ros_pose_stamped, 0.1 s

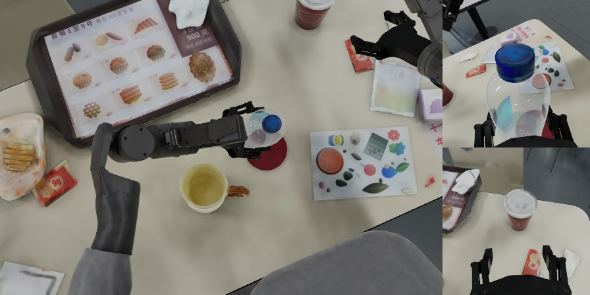R 464 -330 215, 78 21 -58, 27 -96 2, 72. L 376 -81 149, -10 -90 -43, -96 21 -21, 65. Camera 131 93 1134, 24 -9 -97, -36 -93 0
right_pose: {position: {x: 0.4643, y: -0.3298, z: 0.2147}, orientation: {x: -0.881, y: -0.127, z: -0.453, w: 0.053}}
right_gripper: {position: 0.0724}
left_pose: {position: {x: 0.3765, y: -0.0806, z: 0.1489}, orientation: {x: 0.486, y: -0.691, z: 0.400, w: 0.356}}
left_gripper: {position: 0.0650}

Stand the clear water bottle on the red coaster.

left_pose: {position: {x: 0.3736, y: -0.0938, z: 0.1349}, orientation: {x: 0.495, y: -0.667, z: 0.370, w: 0.417}}
left_gripper: {position: 0.0248}
